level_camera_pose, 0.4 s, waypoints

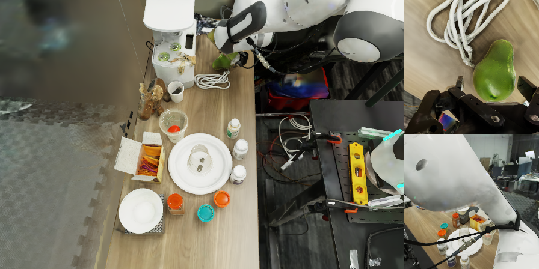R 107 815 755, -13 98 13, -63 -18 75, 79. Camera 854, 0 89 45, 100 0 0
R527704439487598513437482575079

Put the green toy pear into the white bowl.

R525706441486598516437479575023
